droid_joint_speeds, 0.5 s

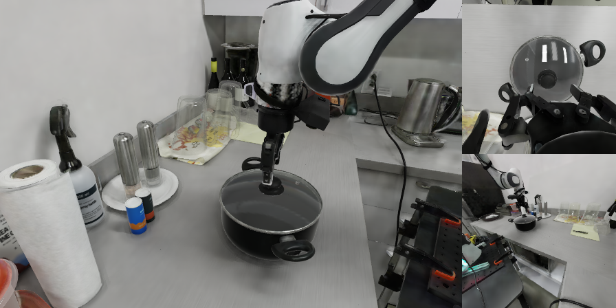R joints 12 12 9 -131 -5 142 4, 492 193 176, -2 0 -100, -36 93 1, 88. Camera 243 642 500, 56 -68 -48, -77 -64 2

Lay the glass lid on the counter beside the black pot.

[0.00, 0.06, -0.01, -0.01, -0.02, 0.07, 0.01, 0.00]
